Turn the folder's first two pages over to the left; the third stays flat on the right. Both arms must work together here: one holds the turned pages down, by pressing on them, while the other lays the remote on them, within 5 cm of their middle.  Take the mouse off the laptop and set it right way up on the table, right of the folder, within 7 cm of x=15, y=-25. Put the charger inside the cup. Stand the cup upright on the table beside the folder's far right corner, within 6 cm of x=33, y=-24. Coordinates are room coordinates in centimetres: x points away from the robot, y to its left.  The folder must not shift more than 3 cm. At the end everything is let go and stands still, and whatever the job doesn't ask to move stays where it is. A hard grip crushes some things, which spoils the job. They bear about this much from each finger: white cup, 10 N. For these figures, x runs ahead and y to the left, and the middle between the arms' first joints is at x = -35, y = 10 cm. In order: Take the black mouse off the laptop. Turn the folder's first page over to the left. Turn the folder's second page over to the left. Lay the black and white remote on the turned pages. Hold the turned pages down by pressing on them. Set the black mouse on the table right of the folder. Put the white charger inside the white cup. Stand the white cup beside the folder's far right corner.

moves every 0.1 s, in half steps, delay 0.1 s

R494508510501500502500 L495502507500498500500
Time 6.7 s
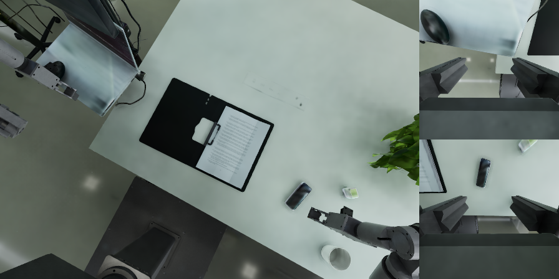C580 R590714225500600498589499455073e603677176 L376711332501600499590499456075e333680309

R488518517502500504500 L486498520502496499500
R477528531504500507500 L472504538502490499500e440472514
R469538542505502511500e496506497 L461508552503484501500e425464515
R456554560507502514500e488512499 L441512571501478502500
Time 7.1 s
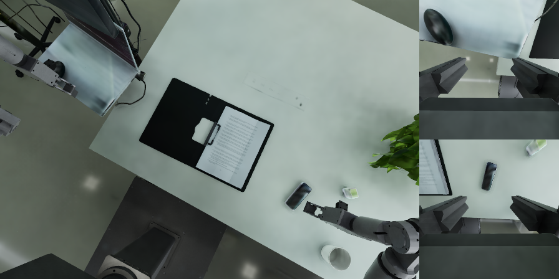C580 R585718233494600502589506456073e600679176 L371713338501600499593499463075e326677310

R447564573507500519500 L434516583501474502500
R439570581508500521500 L432518584503474501500
R439570581510500520500 L429516588503474501500
R438572582510500520500 L441512576502476499500
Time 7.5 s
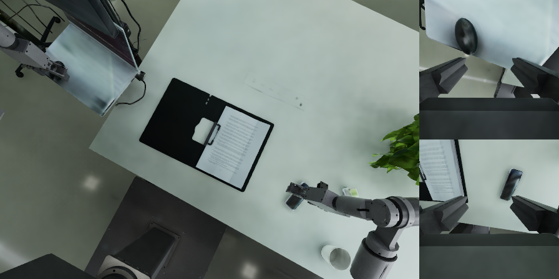C580 R573731250480597510588522457073e594684178 L358719354500600498598500481075e316673311

R438572584511502522500 L452508561502482499500
R438572582511502522500 L467502543503488501500
R439574581510500520500 L479496530503492501500
R440572578509500518500 L491494518
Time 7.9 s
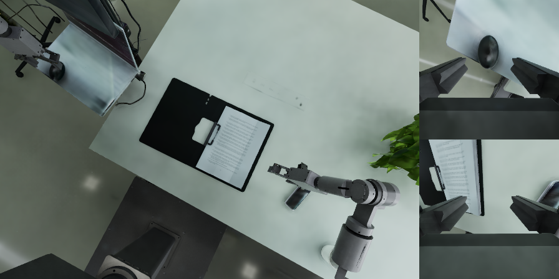C580 R558748270463591519582541460073e584689183 L351722363499600498600500491075e313670312

R443568575509502518500 L495492509
R451564559505500515500 L498490505
R463558543503500510500 L498490505
R468548527 L498490505
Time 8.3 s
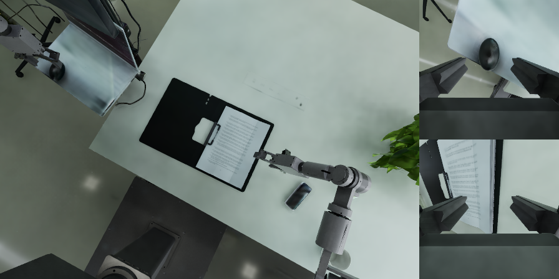C580 R549760283455586523578550462073e576690188 L351722363499600498600500491075e313670312

R472540511 L499494503
R476524505
R480510505
R492506502
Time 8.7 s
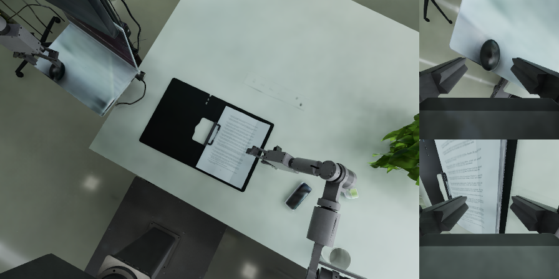C580 R544763285454586523577551463073e573691190 L351722363499600498600500491075e313670312

R499506498
R502506495
R502506495
R502506495
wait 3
R492504502 L500510500
R485508501 L500518500500504500500
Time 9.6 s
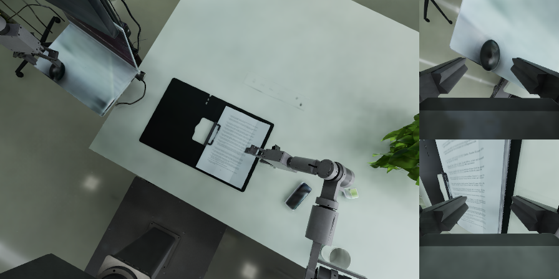C580 R543764285455586523578551462073e572691191 L351722364500600499600500491075e312670311

R484506503 L502538499500508500500
R487502506 L501556497500510500500
R489500505 L500558496500508500500
R490500503 L501550497500506500500
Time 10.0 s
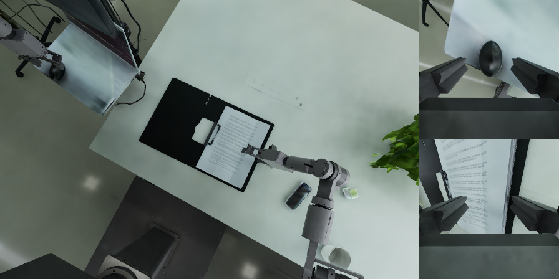C580 R541765286455586522578551462073e571691191 L350730364500600500599500486075e311672309

R491500504 L499536498
R491500504 L499524498
R491494504 L500512500498500501460
R491490504 L500504500498500501460
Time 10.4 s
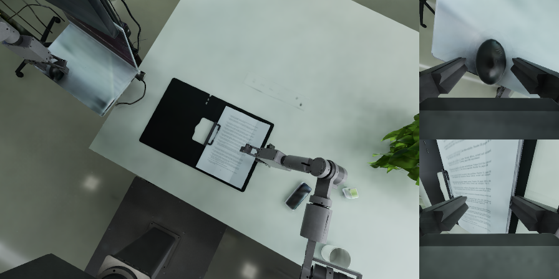C580 R539764287455586522577550462073e570691192 L350736364500600499599500484059e310674307

R495488503500500500488 L500500500500500500460
R500484500500500500488 L500500500500500500460
R500486500500498500478 L500500500500500500460
R500490500500498500487 L500500500500500500460
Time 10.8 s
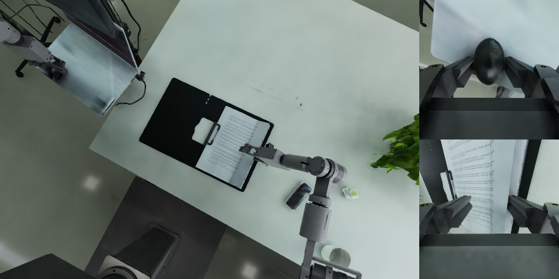C580 R538762287455586522578551462056e570691193 L350736364500600499599500484052e311674307

R502492499500500500480 L500492500
R501496497500500500487 L500482500
R504500498500500500479 L500464500
R505500497500500500487 L500450500
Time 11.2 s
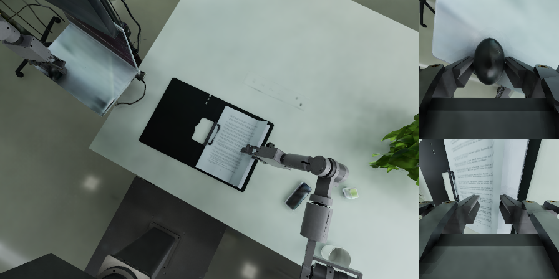C580 R539761287455586522578550462026e570691193 L351732364499600499599500483052e311673309

R507502496500500500480 L501458502
R506506495500500500488 L500472500
R509506496500500500483 L498486501
R509506496500500500491 L498496501
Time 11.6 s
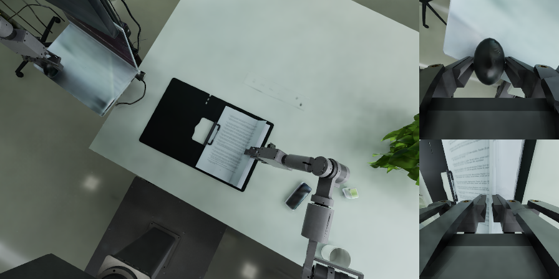C580 R540761286455587522578550463003e571691192 L351727364500600499599500483052e312671310

R505502497 L500500500
hold
hold
hold
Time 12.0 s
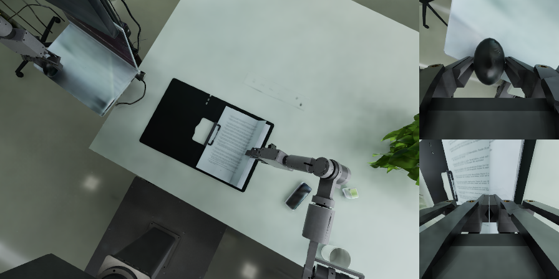C580 R540761286455586522578551463001e571691192 L351727364500600499599500483052e312671310

R500490500 L508500494
R500480500 L518500487
R495456503498500496500 L539500470
R489436505 L554500456500502500490
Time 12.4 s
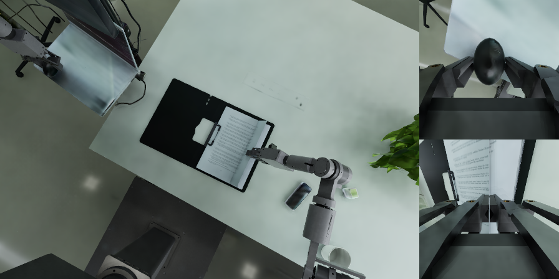C580 R540758285456587521578549462001e571690193 L354726361499600500599501485052e314673310

R474426515499500494500 L576500441500504500490
R457424521496498493500 L590500429500504500490
R444434527496498491500 L595500425500504500490
R431440536498500492500 L600500422499506498490
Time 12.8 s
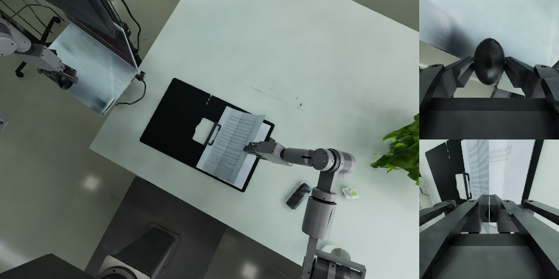C580 R530741291461590519581544460001e567685203 L375726345500600499598500482052e327679308

R425452537498500492500 L600500422
R421458539496498491500 L599502420
R416466541496498491500 L598504419500504500490
R414474542498498492500 L595504416500506500490
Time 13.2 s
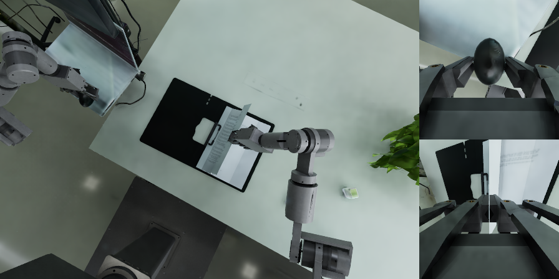C580 R516733298466592517583538459001e558679213 L393727330500600499598500481052e341685304

R422488536499498494500 L591508413
R429496532 L590512411500504500490
R451500524 L588514406500506500490e565512468
R471502514 L585516405e560510468
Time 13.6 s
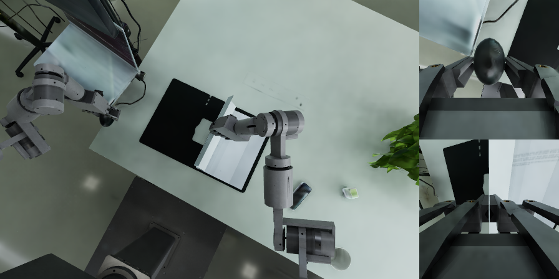C580 R501732304468593516584536460001e547674221 L411729311499600500598501479052e357689297

R474500511499500498514e468488511 L581522407500504500490
R473496513499500498513e464486513 L583526406500506500490
R463492516500500500525 L584532412
R462492518500500500518 L586538416
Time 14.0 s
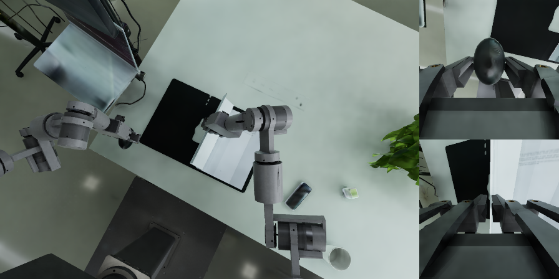C580 R495732307469594515585534460018e540670224 L431735290499600499597501475052e372691287

R462490518500500500525 L587544419499502498490
R462488518500500500517 L589548423
R469482515500500500525 L589554427500502500490e551486477
R475476512501500502517 L588556430e552480483
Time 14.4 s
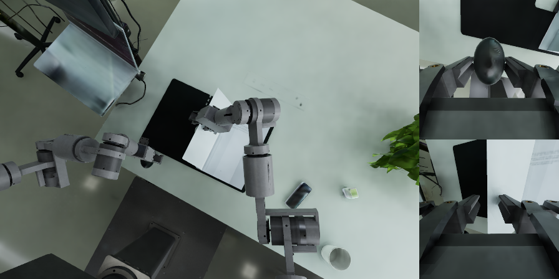C580 R489729310469594515585534460044e536666227 L450746274499600499597501475052e384690278

R491476504501500502520 L588556435500504500490
R503476496500500500513 L590558434
R527480487500500500523 L578562442
R549484476501500502518 L567566450e548472483
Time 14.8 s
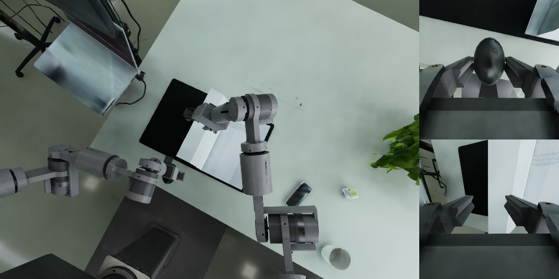C580 R491724309469594516585535460065e539668225 L467760261499600499596501473052e393687273

R574520464501500506513 L536562473e523478506
R586552458502500508505e551570444 L513554496
R599566452501502506500e554572433 L501540502
R599564452503502505500 L499524498
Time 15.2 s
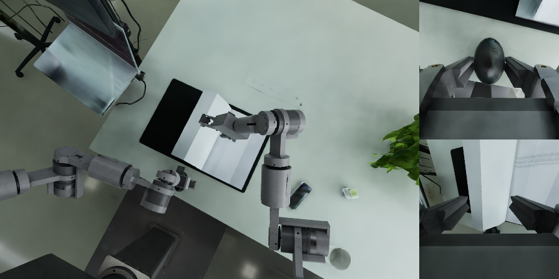C580 R507732302465592517583539461071e548677217 L469770258499600499596501474052e397684272

R598566450504502507500 L500512500500502500523e502488523
R599566452502502508500 L502502499500502500523e504482531
R599564452502502508500 L499498507502500499522
R599562452504502507500 L501498502502500499509
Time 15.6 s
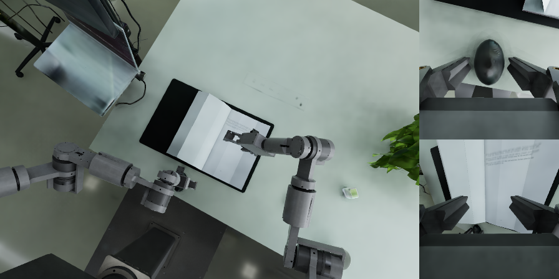C580 R527746292460590519581544462071e561687203 L470770258500600500596500472073e397683275

R597564453504500507500 L500490500
R593564454502502508500 L500482500e507480528
R569562464501502506500 L500460500e510472539
R546558475 L502440504
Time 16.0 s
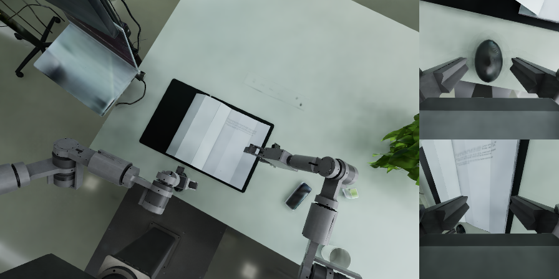C580 R546759283456587522579549463071e570691192 L470766258500600500596500472073e398680278

R513546494 L502432504
R484534508 L501434502
R477518511 L500452500
R478504511 L500472500e509474527
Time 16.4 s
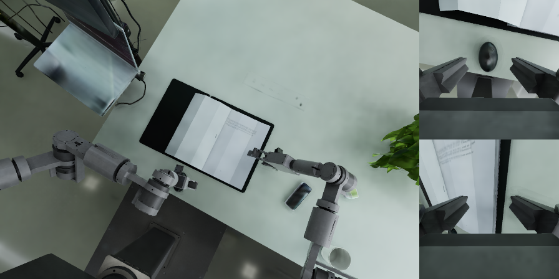C580 R545766283455587522578550463071e570692190 L470753258500600500596500472073e401676283

R488498508 L498488501e505478524
R496500502 L500496504
hold
hold
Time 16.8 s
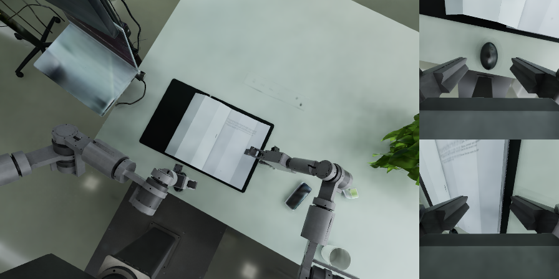C580 R544766284455586522578550463071e569692191 L470752258500600500596500472073e401674285

R496500500
R490500503
R489500505
R487500506
R489500505
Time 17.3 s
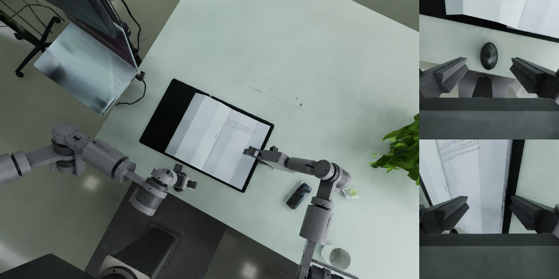C580 R542766285455587522578550463071e568692192 L470752258500600500596500472073e401674285

R489500505
R489500505
R491500504
R491494504
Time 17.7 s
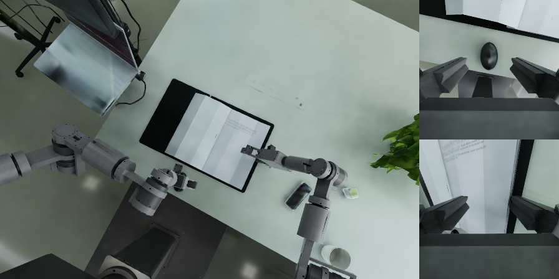C580 R540766286455587522578550463071e567692192 L470752258500600500596500472073e401674285

R491490504
R495486503501500502490
R496482502501500502490
R498482501500500500479
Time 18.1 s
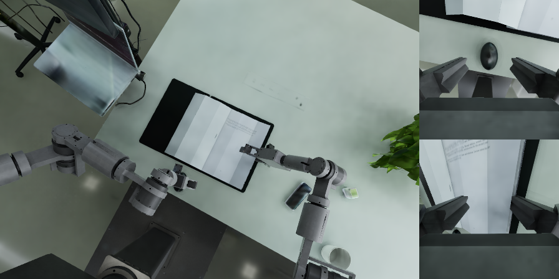C580 R539764286455586522578550463063e566692193 L470752258500600500596500472073e401674285

R498482501500500500485
R498488501500500500479
R500492500500500500488
R504496498500500500479
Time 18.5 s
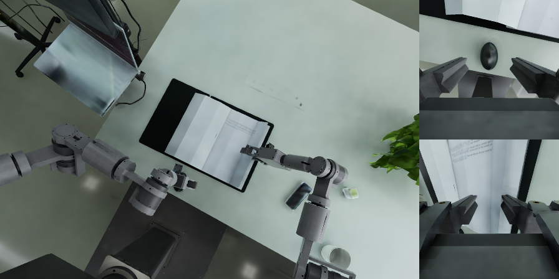C580 R538761286455586522578550463035e566692193 L470752258500600500596500472073e401674285

R505500497500500500487
R507502496500500500479
R507504496500500500489
R506504495500500500483
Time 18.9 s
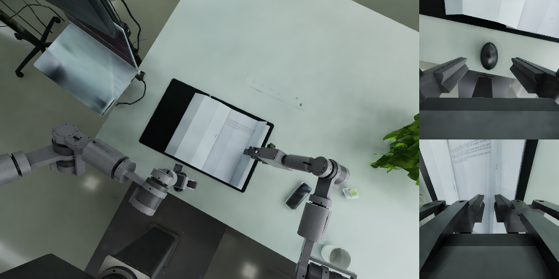C580 R540761286455587522578550463010e567692193 L470752258500600500596500472073e401674285

R508504494500500500491
R505504497
hold
hold
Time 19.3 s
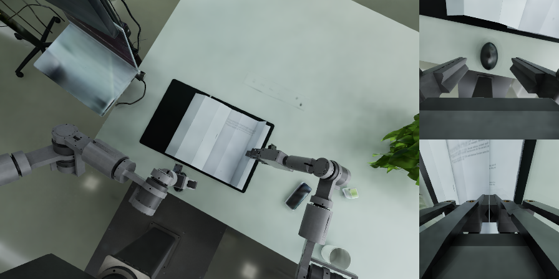C580 R540762285455586522578550463001e568692192 L470752258500600500596500472073e401674285

hold
R500490500
R500480500
R496458502498500496500
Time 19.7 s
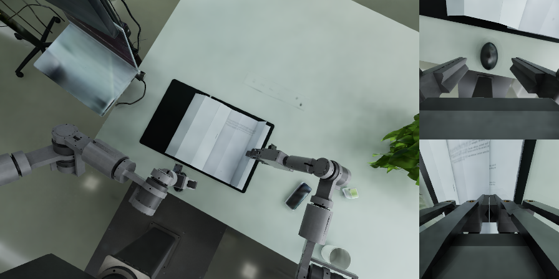C580 R540760285455586522578550463001e568691193 L470752258500600500596500472073e401674285

R491440504
R472430516497500495500
R457428521496500493500
R443434530497500490500
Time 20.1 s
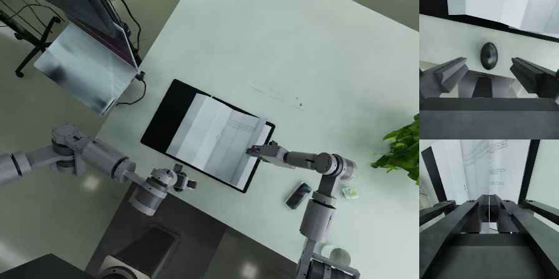C580 R536746288458589520579546461001e566688198 L470752258500600500596500472073e401674285

R434444533497498490500
R426454536496498493500
R425460537496498493500
R418470538496500491500
